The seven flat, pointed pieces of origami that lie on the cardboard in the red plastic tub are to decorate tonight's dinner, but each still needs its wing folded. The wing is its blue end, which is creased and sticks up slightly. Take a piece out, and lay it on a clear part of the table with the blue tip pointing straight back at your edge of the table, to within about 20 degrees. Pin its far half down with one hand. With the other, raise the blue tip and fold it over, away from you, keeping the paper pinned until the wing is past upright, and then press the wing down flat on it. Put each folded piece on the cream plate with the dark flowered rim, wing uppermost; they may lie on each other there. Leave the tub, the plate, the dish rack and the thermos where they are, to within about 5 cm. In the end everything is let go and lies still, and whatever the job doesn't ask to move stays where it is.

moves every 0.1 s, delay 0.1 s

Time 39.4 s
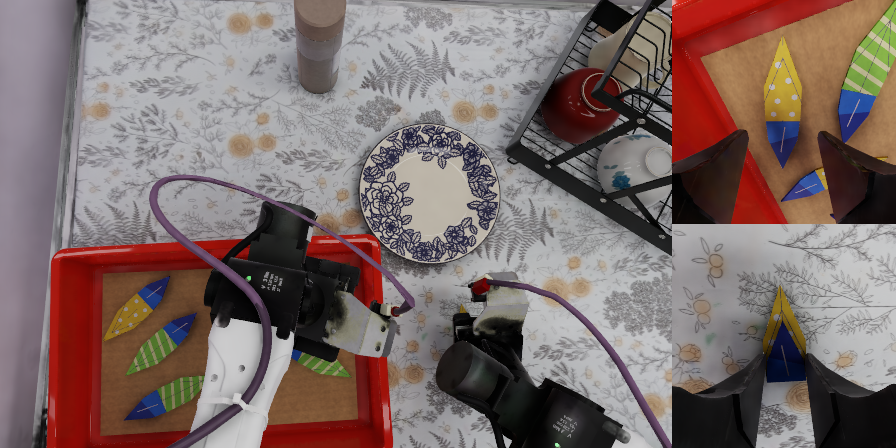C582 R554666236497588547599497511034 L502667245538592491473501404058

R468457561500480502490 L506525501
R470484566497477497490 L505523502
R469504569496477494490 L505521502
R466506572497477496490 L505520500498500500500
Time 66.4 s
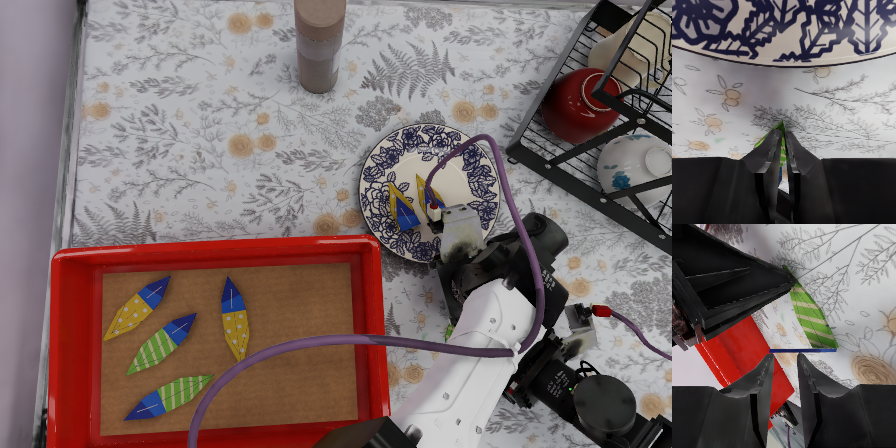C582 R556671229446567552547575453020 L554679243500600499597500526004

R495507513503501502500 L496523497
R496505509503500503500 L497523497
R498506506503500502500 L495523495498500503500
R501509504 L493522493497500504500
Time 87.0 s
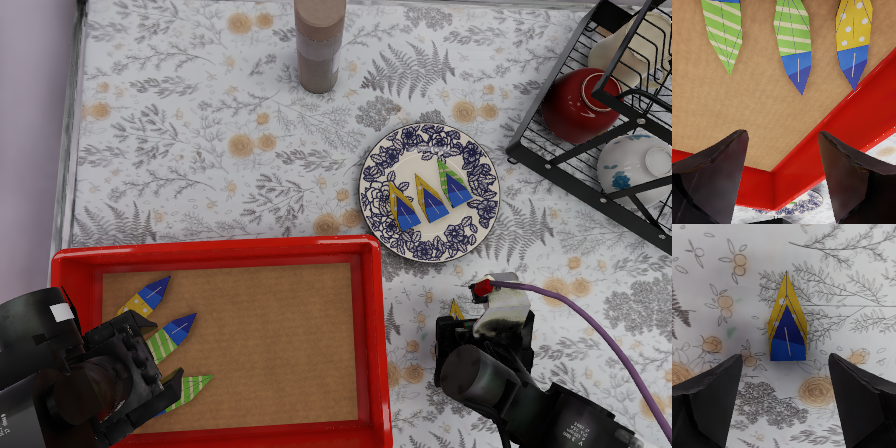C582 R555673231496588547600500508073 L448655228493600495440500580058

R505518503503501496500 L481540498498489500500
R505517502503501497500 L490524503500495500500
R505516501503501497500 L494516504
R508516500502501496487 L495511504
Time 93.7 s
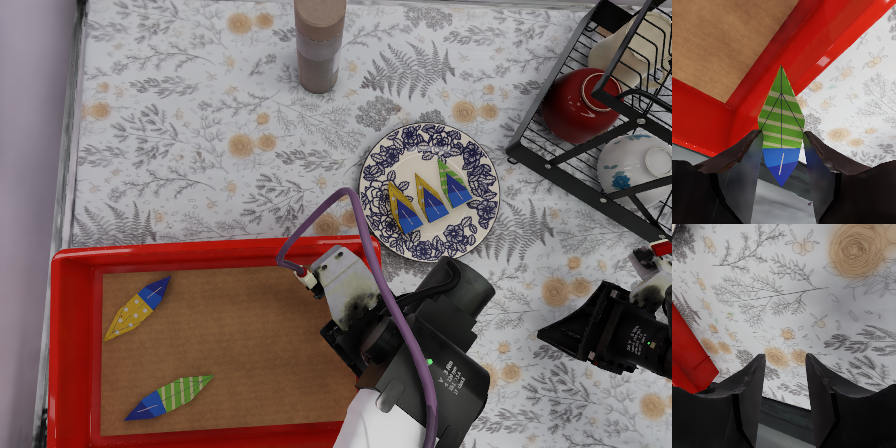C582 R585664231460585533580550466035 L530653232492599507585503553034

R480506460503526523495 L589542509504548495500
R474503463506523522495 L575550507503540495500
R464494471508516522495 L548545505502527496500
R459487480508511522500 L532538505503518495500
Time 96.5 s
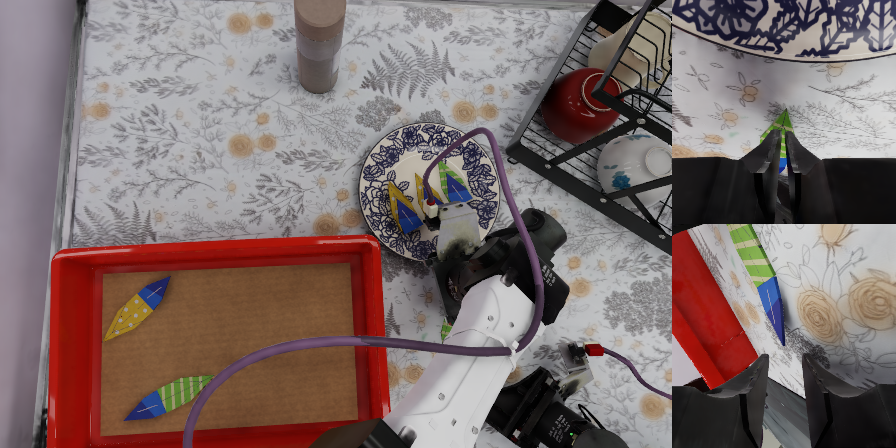C582 R557674211440566546552575460029 L552676244497600499597503526005

L503500498
L502501498
hold
hold
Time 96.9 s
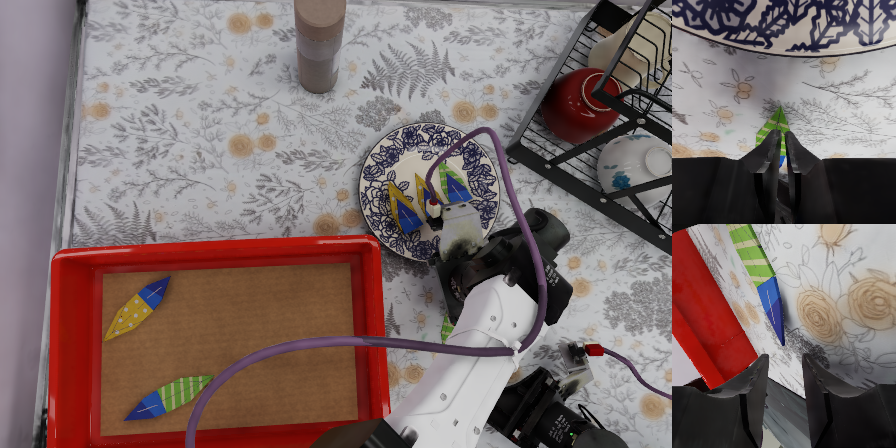C582 R557674211440566546552575460029 L553677243498600498597503525005

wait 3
R499500499501498500500 L499500502501500499500
R497500499501497501500 L498501504502500499500
R496501500501496501500 L497506504
R495501502501494501500 L496510504
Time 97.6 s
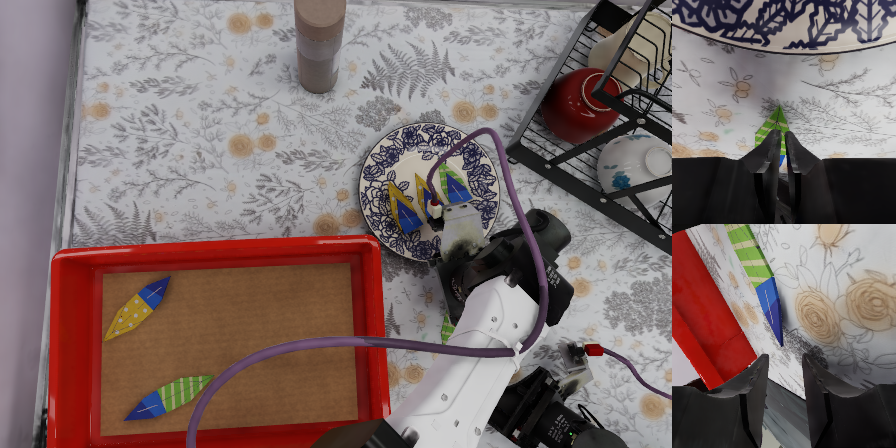C582 R557675211440566546552575460029 L553677243498600499597502525005

R495501504501494501500 L495514503
R496501506501495501500 L495516501
R497503505501495500500 L496517501
R498504503501495499500 L497518502
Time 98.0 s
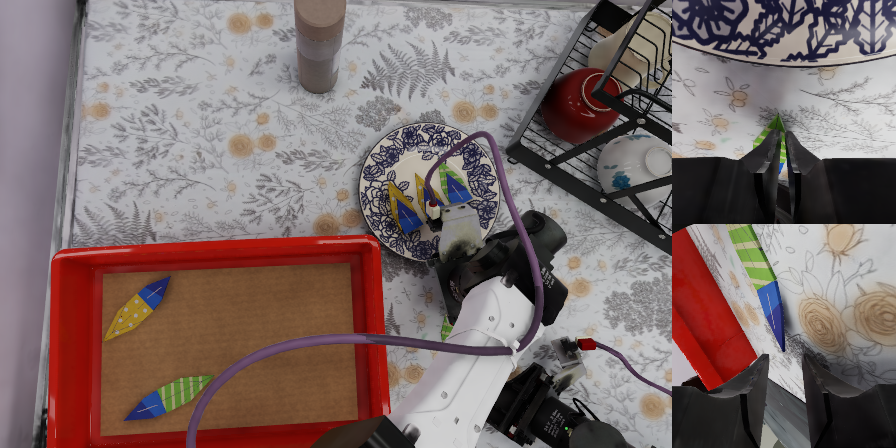C582 R556675212437564544551577462028 L553679243499600499597501525005

R497505505500496497500 L496520500
R497507508499497496500 L495523499499500501500
R498508510498497493500 L495523499
R501510511496498492500 L495523499
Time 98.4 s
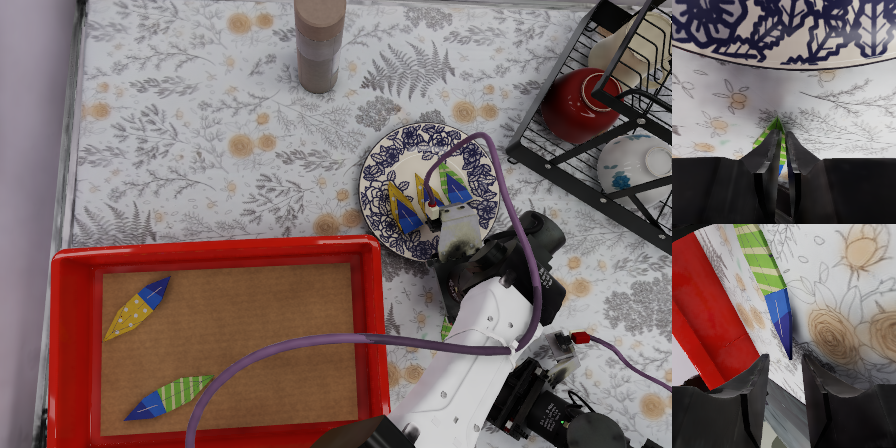C582 R554675215436563543551578463028 L553679243499600499597501526005

R504501510497498492500 L495523499
R505493510497499493500 L494522500
R502481515499500495500 L494522500
R497468522501501499500 L494522500
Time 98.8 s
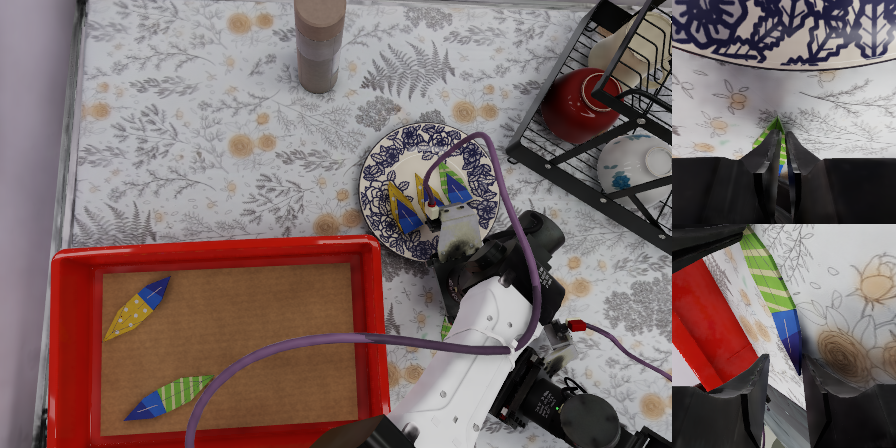C582 R555675218440568542555574460028 L553679243499600499597501526005

R491463533504502503500 L495522499
R489462541506504506500 L495522499
R492477541506505505492 L495522499
R495494536504505503492 L494522500
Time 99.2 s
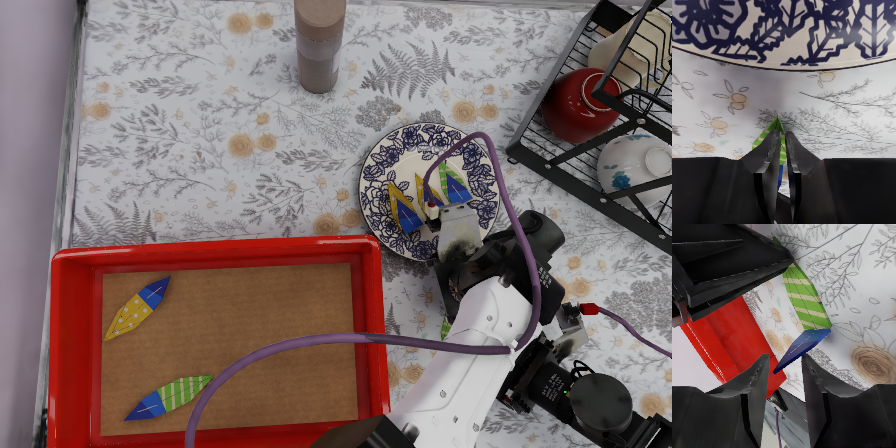C582 R554668228441565547550576459026 L553679243499600499597501526005

R497508525502504501492 L494522500
R496511519502503501500 L494522500
R495505515504501503500 L495522499
R496502512504501503500 L495522499
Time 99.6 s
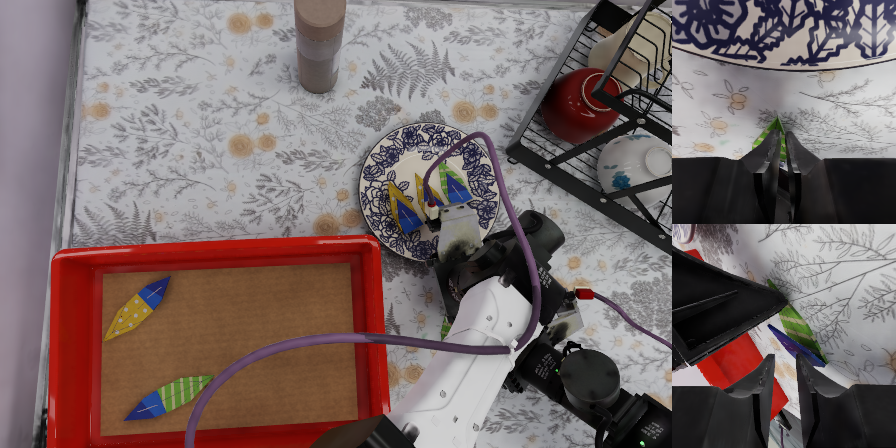C582 R554675232444567548551574456019 L553679243500600499597501526005

R498502509504501503500 L493522498499500503500
R502506506503501502500 L490522496498500503500
R506513501500501499500 L487513493496500505500
R510520497496501496500 L484505489495500506500
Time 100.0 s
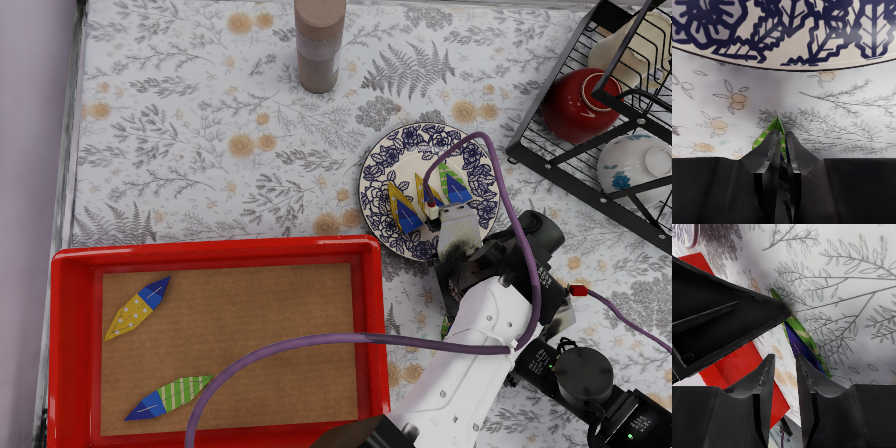C582 R553675233441563550548577458018 L553679243500600499597501526005

R514518493493500492500 L479483487494501507506
R518517489491500489500 L474461485494502507506
R521507487491498485500 L459434483495505505534
R523496486491495481500 L451412487500507500530
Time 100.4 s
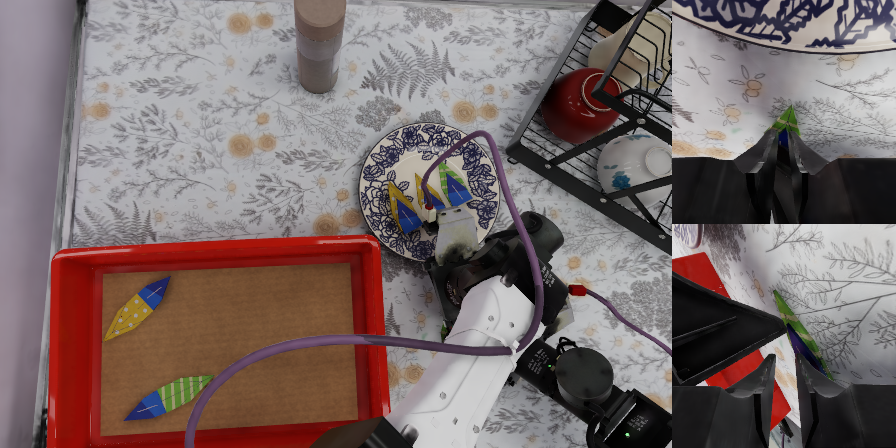C582 R553675233442564550548577458018 L550675240494600493597508524019

R525495488492491472520 L432407487504513497540
R524494492494487467520 L418413486505519495520
R520490499498482461540 L406442478503531498514
R521491501501479456530 L399472471499541502500
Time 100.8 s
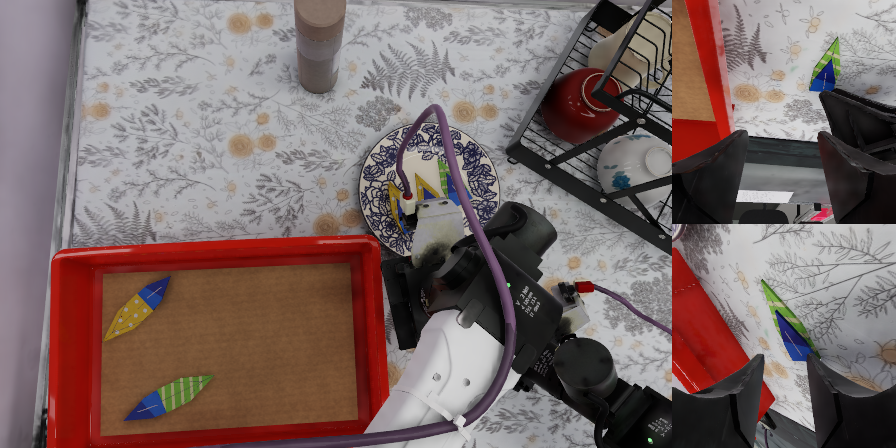C582 R556671232455579542568561459045 L530646239502600502599498513058

R518493500505476452528 L400493467497551504500
R517496497507475450510 L403500469497558503500
R514497495511475452505 L406501474499562501500
R509495496514476456500 L408501478502565500500
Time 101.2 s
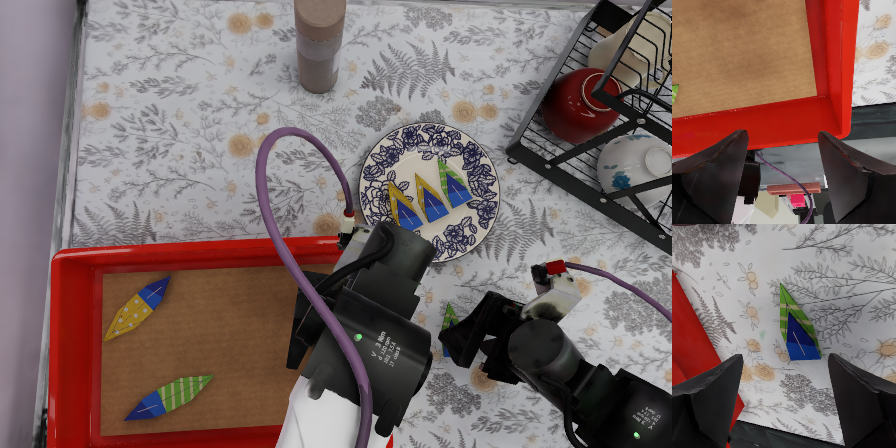C582 R554669233479589540594530482072 L501644230499600498596500471058

R506499496514480465500 L409510482504566501500
R503503497513483473500 L410519483505566502500
R508510500509490481500 L412534481504559503500
R510514503506494486500 L413546481504552503500
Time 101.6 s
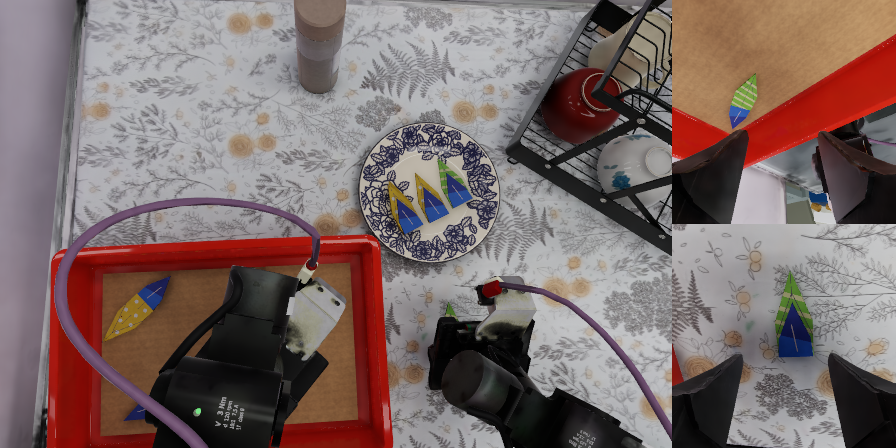C582 R552672229495588547600503504072 L472648221500600500568500426058

R509513505504497491500 L428552480502540502500
R508513505503498494500 L444552481501531502500
R507513503502499496500 L468540491501523501500
R507512502502499496500 L484528499502517501500
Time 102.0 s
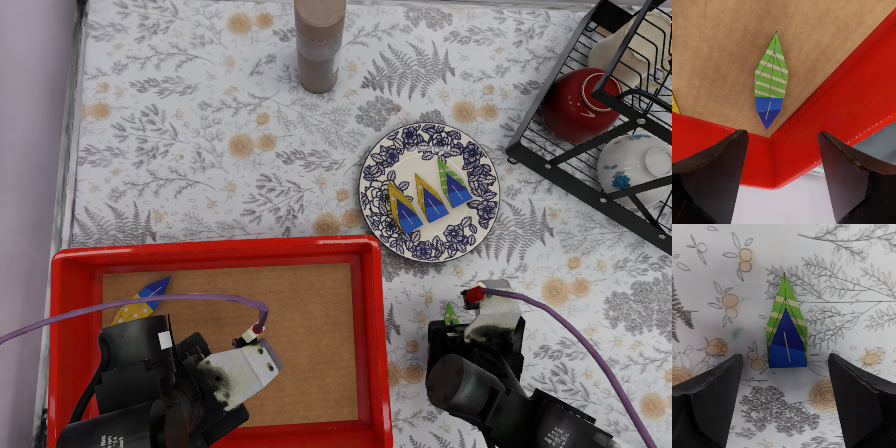C582 R553676230498587549600500505072 L457661213501600496552496415058

R507510502502499497500 L493515505503512502500
R507510501501499497500 L496510503502507501500
R511512498500499495488 L498507500501505501500
R514515495498500494488 L498506498500503501500
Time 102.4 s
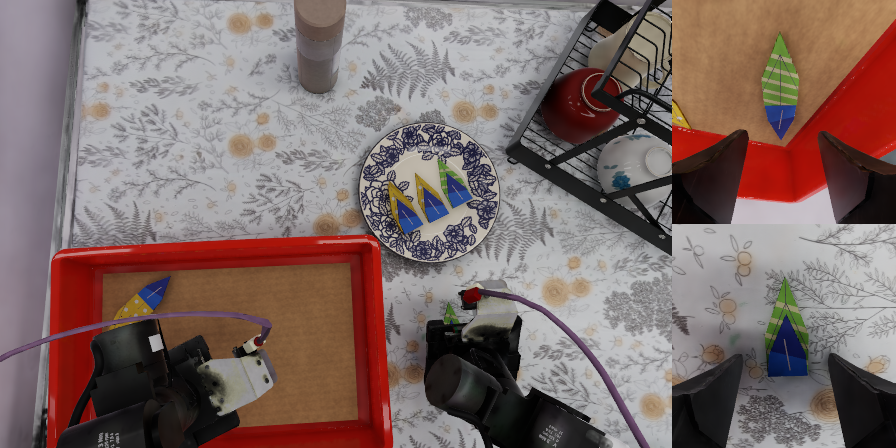C582 R553677231497586551600500506070 L456663215500600499544499410058

R514512494497500495477 L499506497
R513509493496500495484 L499506496
R512509492496500495475 L499505496
R512508492495500495484 L499503498
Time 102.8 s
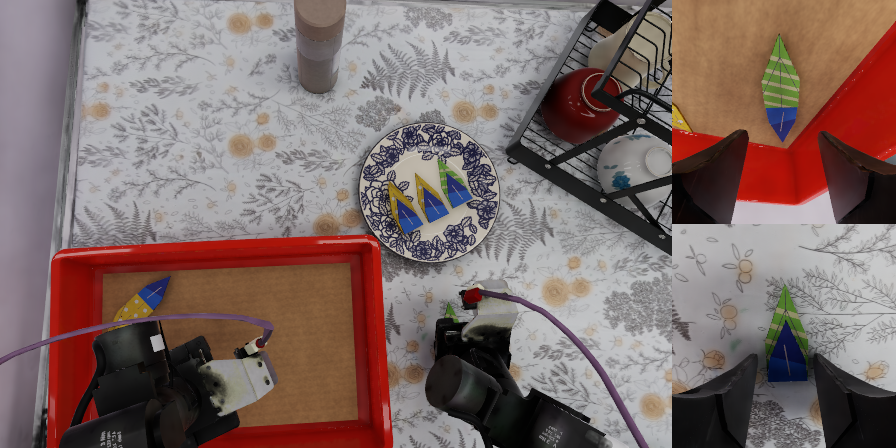C582 R553677232497585553600500506043 L456665214500600498542498409058

R512510492495500495476
R512511491495500495484
R512511491495500495485
R512511491495500495485
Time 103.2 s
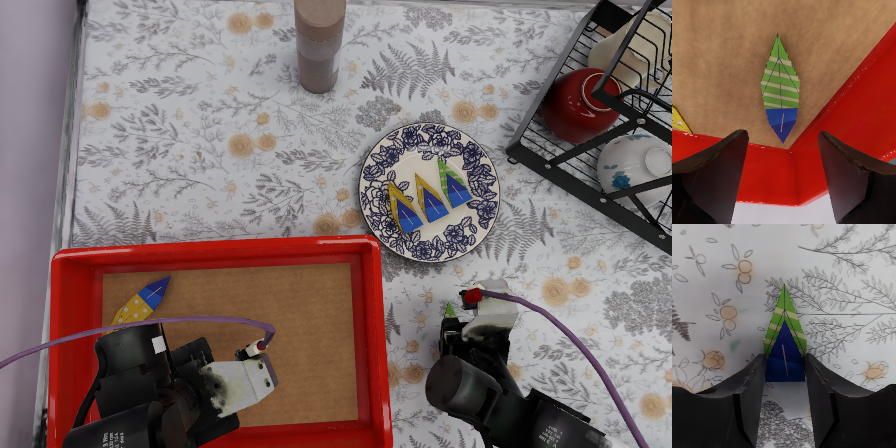C582 R553677232497584553600500506034 L456665214499600499542499409058

R512511491495500495485
R512511491495500495490
R512511491495500495490
R512511491495500495490
R512511491495500495490
R512511491495500495490
R519503487493498491490 L498503504502499500500
R525494483491497488490 L497505508503499501500
R516470491492493490490 L496513508503498501500
R506447501493488494490 L497519508
R494438525496483499490 L498523504
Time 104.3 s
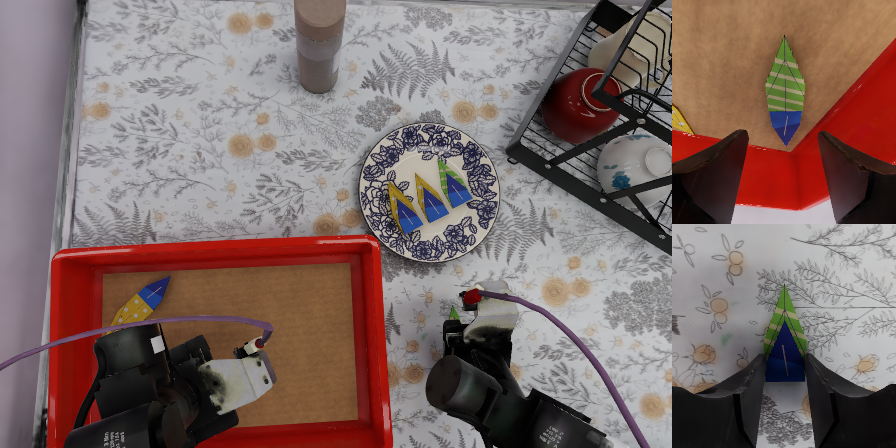C582 R555675230501587549599493510034 L455668215499600501543501410058

R484437548499480504490 L499524503500499500500
R488456567498478502490 L499519503
R491476575497476499490 L499516504500499500500
R490496581496475497490 L499513503
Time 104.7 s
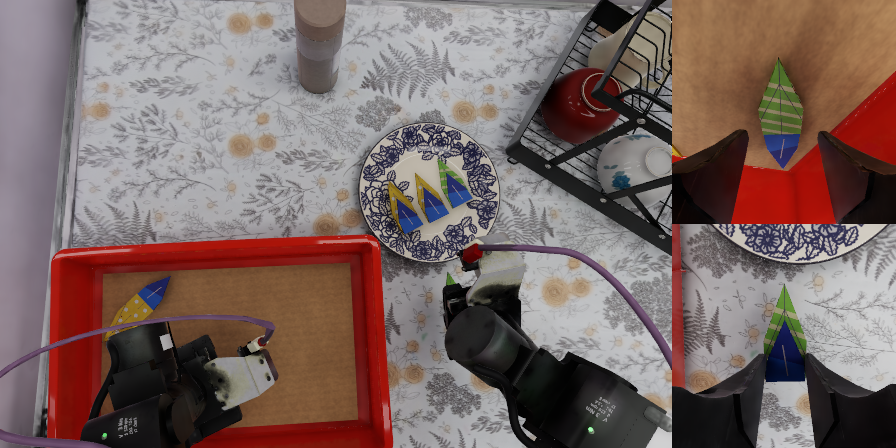C582 R549658250487586550597500524034 L455674214499600499543500410058

R490504581496475496490 L500512503
R486503576499478499490 L501511500499499499500
R483500571502481502490 L502511498
R489509546501486502490 L503510497497499499500
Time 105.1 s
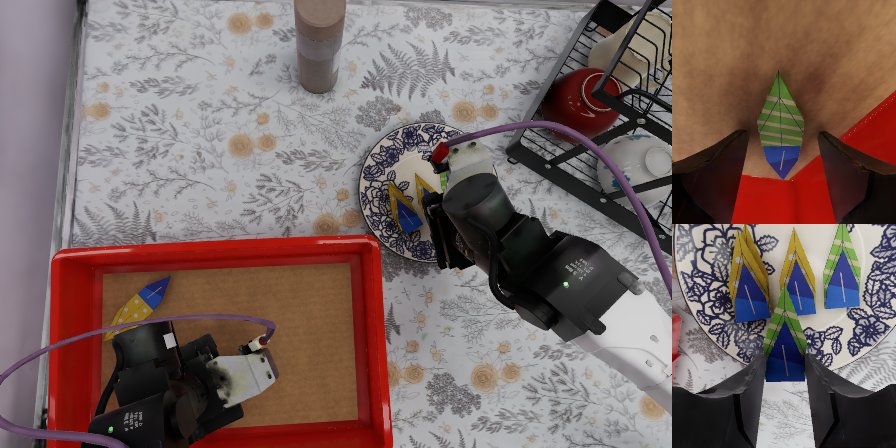C582 R546663277481586547592499539034 L455676214499600499543500410058

R494518526500489501490 L503510495497499498500
R500522507498492500490 L503508496497499499491
R500519502498495500490 L502506497498499499491
R502513501499497500490 L502506497498499499483
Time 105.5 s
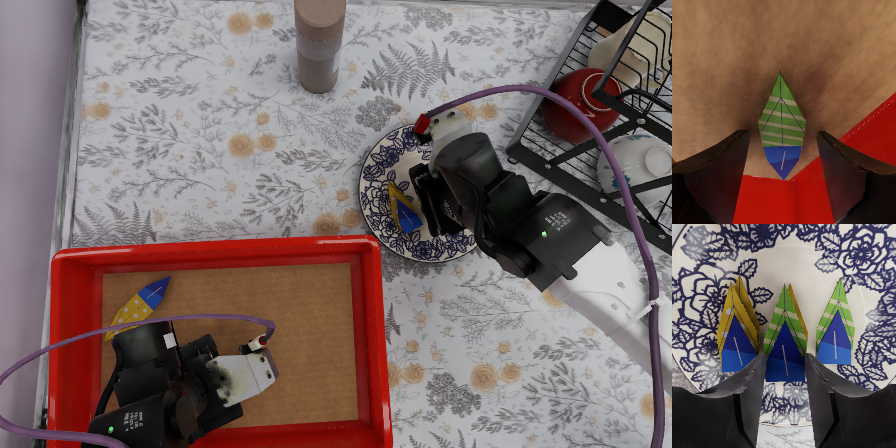C582 R545670282478587544589499546034 L455676215499600500543500410052

R502509501 L504503498498499499487
R503504502499498501514 L504503498498499498482
R502500503499498501510 L504504498498499498488
R502500502499498501509 L503504498498499498492
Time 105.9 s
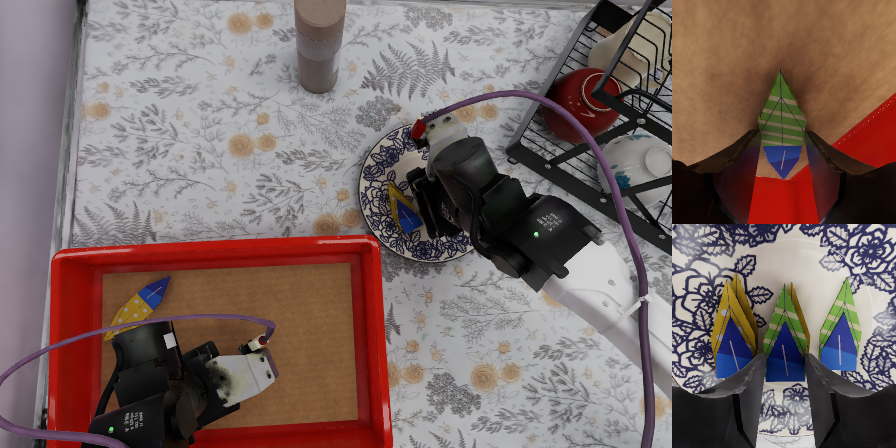C582 R545672282478587544589499546044 L455676214499600500543500410034

R502500502 L504504498498499498495
R502500502 L504504498498499498495
L504504498498499498495
L504504498498499498505
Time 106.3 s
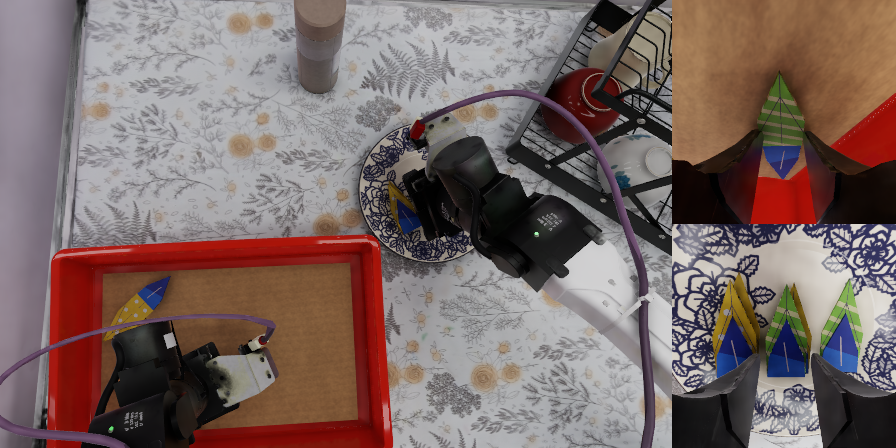C582 R545672282477587543588500548044 L455676214499600500543500410034

L504504498
L504504498
R500498500 L504504498
R499498500 L504504498
